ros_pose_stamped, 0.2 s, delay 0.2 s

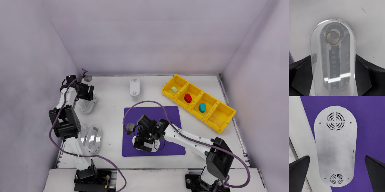R 189 19 115, 6 43 -90, 99 -13 0, 94. L 491 434 80, 53 -14 -83, -25 -97 0, 62. Camera -83 6 989, 55 3 -84, 4 -100 -1
right_pose: {position: {x: 0.1887, y: 0.0191, z: 0.1146}, orientation: {x: -0.734, y: -0.641, z: -0.169, w: 0.147}}
right_gripper: {position: 0.0938}
left_pose: {position: {x: 0.4911, y: 0.4344, z: 0.0797}, orientation: {x: 0.950, y: -0.121, z: 0.286, w: 0.038}}
left_gripper: {position: 0.0622}

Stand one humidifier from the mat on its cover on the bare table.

right_pose: {position: {x: 0.1875, y: 0.0157, z: 0.0854}, orientation: {x: -0.733, y: -0.646, z: -0.162, w: 0.142}}
right_gripper: {position: 0.0946}
left_pose: {position: {x: 0.4891, y: 0.4323, z: 0.0700}, orientation: {x: 0.951, y: -0.119, z: 0.283, w: 0.042}}
left_gripper: {position: 0.0797}
